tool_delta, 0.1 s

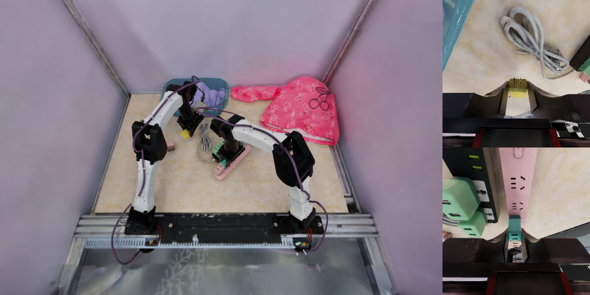R -4 793 367, 1 100 0, 72 0 -69, 27. L -188 791 540, 13 99 2, 72 -8 -69, 42. Camera 856, -3 87 49, 100 3 0

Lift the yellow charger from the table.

R501498530497500499486 L497503487499501500484
